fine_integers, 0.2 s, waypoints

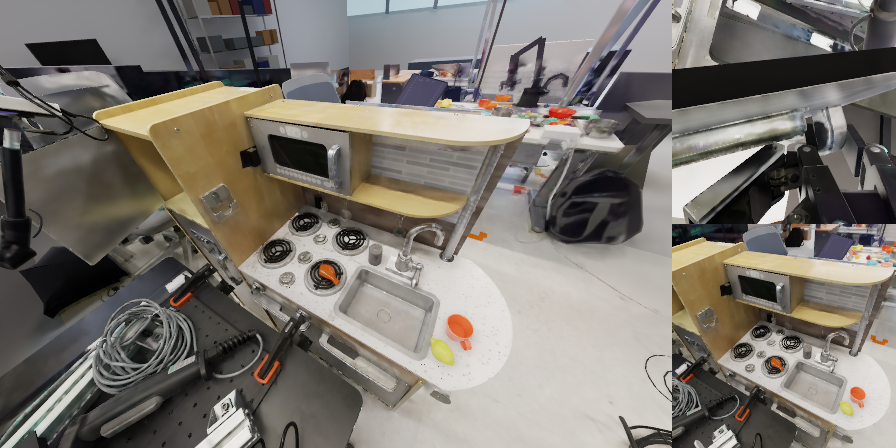R 234 437 351, -25 -60 -76, -89 -18 43, 26. Camera 291 -296 574, 58 44 -68, 55 -83 -7
23441,43703,35101,19959,-14241,2009,2556

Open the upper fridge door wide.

22924,46912,34609,19055,-15041,1049,4
